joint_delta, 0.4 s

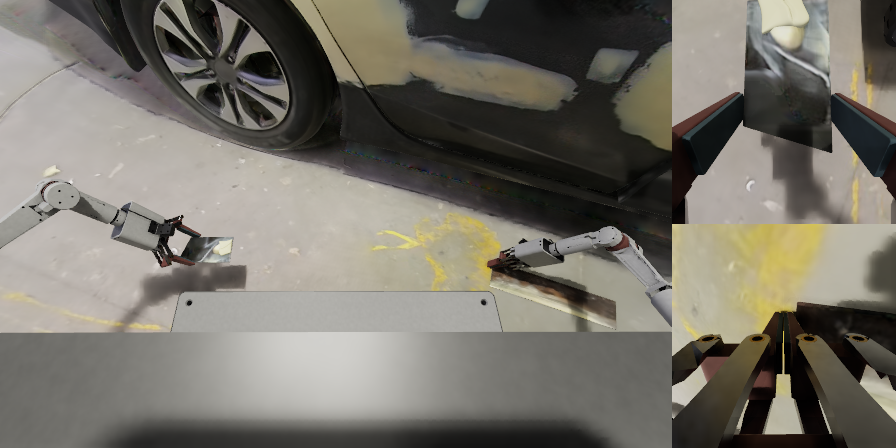R joints 118 -47 -127 -48 86 63 -3, 482 -491 17, 14 41 -90, -28 -85 -44, 1. L joints -90 -44 117 -109 -66 71 64, 456 371 191, 1 -50 -87, -100 0 -1, 71. Torso joints 13. Base. Camera 115 1 958, 48 0 -88, 0 -100 0

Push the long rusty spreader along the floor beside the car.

R501507505518512506480501 L500500500500500500500459
